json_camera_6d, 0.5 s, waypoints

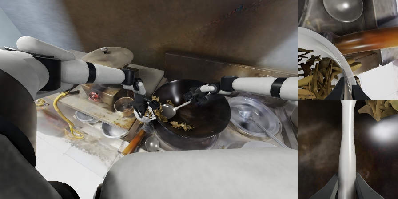R 254 17 702, -31 53 79, -39 -83 40, 15. L -43 90 610, 3 92 39, -59 33 -74, 6. Base. Camera 678, -3 -68 -73
{"right": {"position": [0.254, 0.017, 0.702], "rotation": [-0.865, 0.184, -0.467, -0.391, -0.831, 0.397], "gripper": 0.015}, "left": {"position": [-0.043, 0.090, 0.610], "rotation": [0.808, 0.209, -0.551, -0.588, 0.333, -0.737], "gripper": 0.006}, "base": [0.000, 0.000, 0.000]}

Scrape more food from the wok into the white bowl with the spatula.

{"right": {"position": [0.273, 0.030, 0.698], "rotation": [-0.897, 0.175, -0.405, -0.378, -0.778, 0.501], "gripper": 0.000}, "left": {"position": [-0.040, 0.092, 0.605], "rotation": [0.821, 0.183, -0.541, -0.569, 0.341, -0.748], "gripper": 0.000}, "base": [0.000, 0.000, 0.000]}
